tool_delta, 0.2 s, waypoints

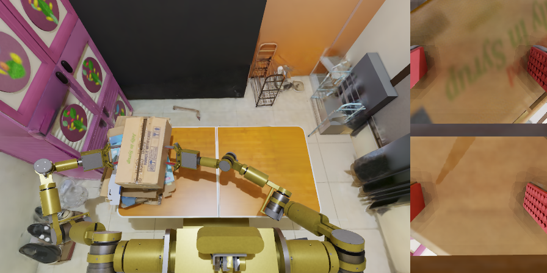R -238 1106 417, -92 29 27, -3 62 -78, 83. L -464 1087 419, 83 42 38, 1 -68 73, 83. Camera 1323, -2 90 43, 100 2 0

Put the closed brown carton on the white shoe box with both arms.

R501506507500500498499 L505494500500500501500
